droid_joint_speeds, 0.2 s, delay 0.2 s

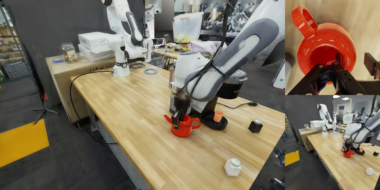R joints 26 35 0 -112 1 147 -4, 551 268 71, -1 1 -100, -46 89 1, 46. Camera 165 645 536, 78 -37 -50, -44 -90 -2

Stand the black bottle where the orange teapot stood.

[0.00, 0.00, 0.00, 0.00, 0.00, 0.00, 0.00, 0.49]
